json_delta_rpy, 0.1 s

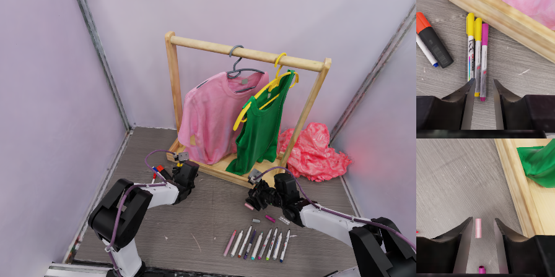R 324 -93 76, 49 68 -54, 84 -54 8, 31. L 397 193 44, 77 16 -62, 22 -97 2, 28. Camera -104 59 864, 68 4 -73, 7 -100 1

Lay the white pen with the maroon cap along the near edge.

{"left": {"rotation": {"roll": 0.0, "pitch": -0.1, "yaw": 0.0}}}
